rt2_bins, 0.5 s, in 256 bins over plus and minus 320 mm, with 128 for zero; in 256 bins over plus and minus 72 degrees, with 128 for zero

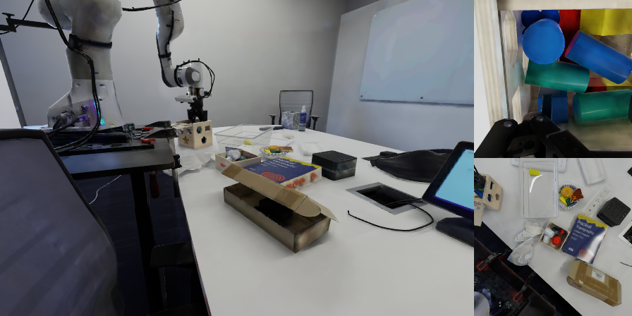R 399 409 103, 0 -1 -100, -50 87 0, 68. Camera 143 -812 315, 36 88 -31, 93 -38 0

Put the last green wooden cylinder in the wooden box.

0 128 128 139 128 128 128 56
